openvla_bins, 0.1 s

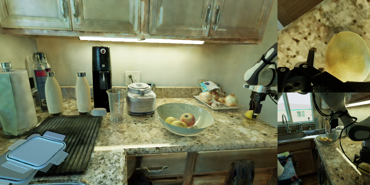R 750 152 896, -3 95 30, -47 26 -84, 88. Camera 423, 3 -95 -31

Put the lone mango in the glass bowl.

128 128 128 128 128 128 138
